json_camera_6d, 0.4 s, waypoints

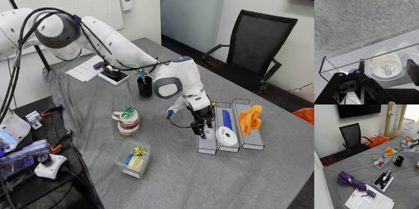R 218 121 743, 38 82 42, 58 -57 58, 69. Camera 624, -4 -74 -67
{"arm": {"position": [0.218, 0.121, 0.743], "rotation": [-0.714, -0.024, 0.699, 0.585, -0.569, 0.578], "gripper": 0.069}}

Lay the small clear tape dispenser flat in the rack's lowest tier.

{"arm": {"position": [0.217, 0.115, 0.736], "rotation": [-0.717, -0.027, 0.697, 0.586, -0.566, 0.580], "gripper": 0.068}}
